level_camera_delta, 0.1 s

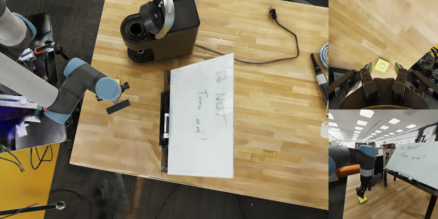R -209 1376 299, -7 98 17, -91 1 -41, 59. Camera 1479, 0 99 16, 100 0 0

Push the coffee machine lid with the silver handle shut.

R509528493502505502499
